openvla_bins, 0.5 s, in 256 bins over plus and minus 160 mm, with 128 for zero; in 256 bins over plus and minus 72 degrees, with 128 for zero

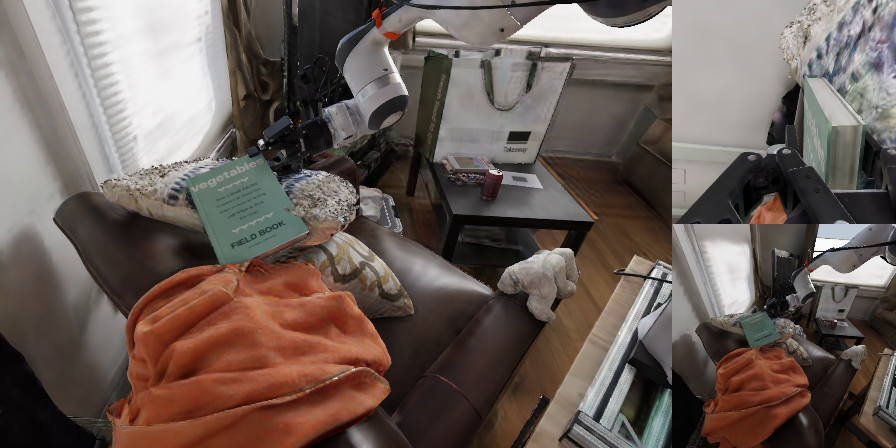R -166 -129 765, -88 41 -22, 7 58 81, 46. Camera 798, 4 -81 -59

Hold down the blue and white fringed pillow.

128 128 128 128 128 128 132
